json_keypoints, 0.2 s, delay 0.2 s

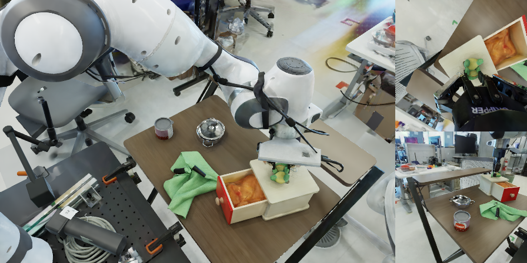R 680 -172 136, 9 -11 -99, -66 74 -14, 35. Camera 224 -409 806, 38 54 -75, 82 -57 0
{"arm": {"points": [668.8, -159.1, 255.1, 698.2, -192.3, 140.2, 661.6, -151.5, 132.4]}}

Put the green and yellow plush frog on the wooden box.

{"arm": {"points": [666.6, -158.5, 257.8, 702.9, -199.3, 144.4, 652.5, -143.0, 133.6]}}
